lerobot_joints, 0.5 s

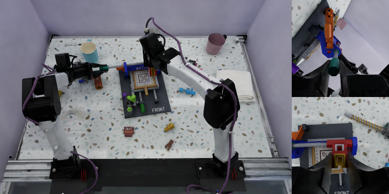R joints 38 116 103 -32 25 20, 454 -22 167, 76 7 -64, 12 -99 3, 32. L joints 7 113 63 8 56 -91, 447 202 115, 51 -77 -38, 69 10 72, 18. Camera -168 10 949, 48 0 -88, -1 -100 0
{"right_j1.pos": 38.0, "right_j2.pos": 115.7, "right_j3.pos": 103.1, "right_j4.pos": -31.9, "right_j5.pos": 24.6, "right_j6.pos": 20.0, "right_grip.pos": 37, "left_j1.pos": 7.3, "left_j2.pos": 113.0, "left_j3.pos": 62.9, "left_j4.pos": 7.6, "left_j5.pos": 56.3, "left_j6.pos": -91.4, "left_grip.pos": 21}

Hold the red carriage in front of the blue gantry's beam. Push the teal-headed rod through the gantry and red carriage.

{"right_j1.pos": 38.4, "right_j2.pos": 115.7, "right_j3.pos": 103.3, "right_j4.pos": -31.5, "right_j5.pos": 22.5, "right_j6.pos": 20.4, "right_grip.pos": 0, "left_j1.pos": 1.6, "left_j2.pos": 115.0, "left_j3.pos": 62.7, "left_j4.pos": 13.0, "left_j5.pos": 52.9, "left_j6.pos": -97.9, "left_grip.pos": 0}
